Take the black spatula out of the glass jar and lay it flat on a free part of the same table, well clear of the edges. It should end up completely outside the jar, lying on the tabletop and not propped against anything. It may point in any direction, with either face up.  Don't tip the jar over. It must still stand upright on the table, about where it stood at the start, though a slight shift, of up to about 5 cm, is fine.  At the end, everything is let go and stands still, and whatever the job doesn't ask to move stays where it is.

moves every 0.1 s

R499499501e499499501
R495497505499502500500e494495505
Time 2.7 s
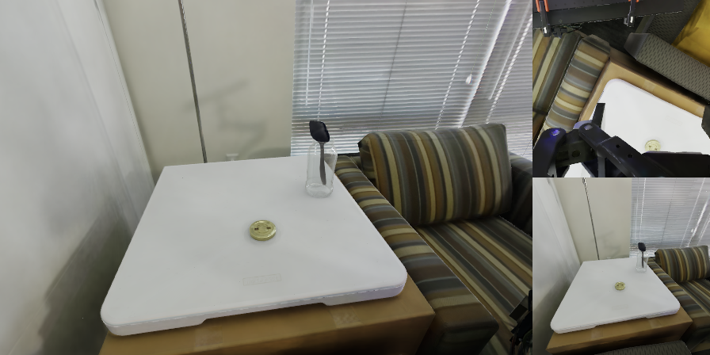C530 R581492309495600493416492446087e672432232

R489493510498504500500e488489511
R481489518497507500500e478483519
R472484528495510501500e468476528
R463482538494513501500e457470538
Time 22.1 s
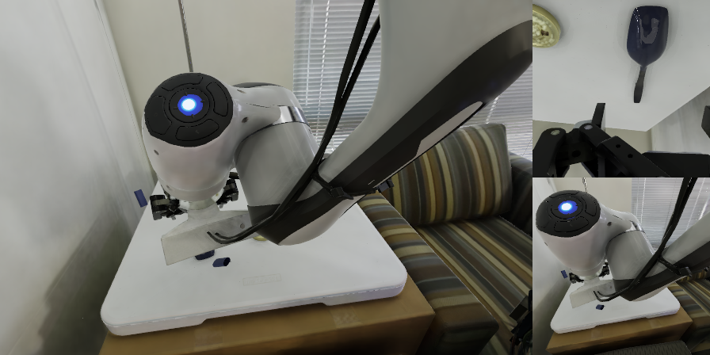C530 R465581356477576560407500464087e567469278

R498502502
R498502502
R498502502
R498502502
R498502502
R498502502
R498502501
R497501501
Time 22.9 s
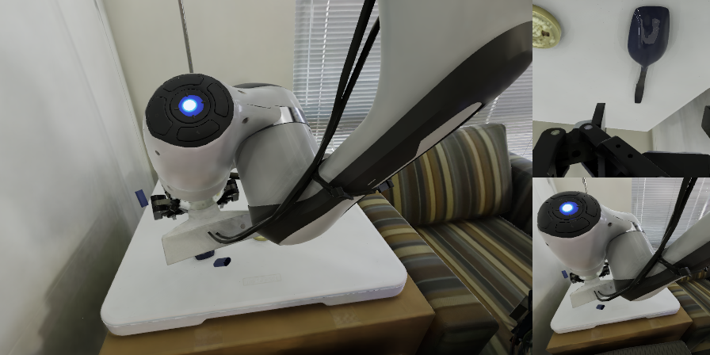C530 R466581357477576560407500464087e566469278

R497501501
R497500501
R497500501
R498500500
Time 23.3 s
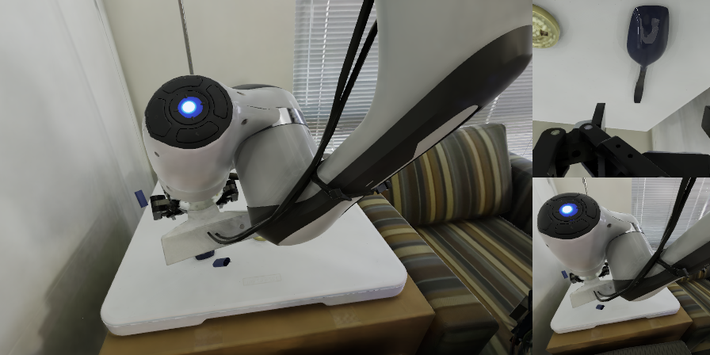C530 R465581357477576561407500464087e566469278

hold
hold
hold
hold
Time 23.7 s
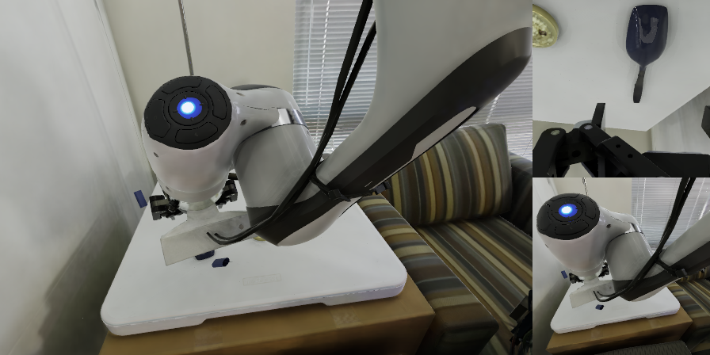C530 R465581357477576561407500464087e566470278

done
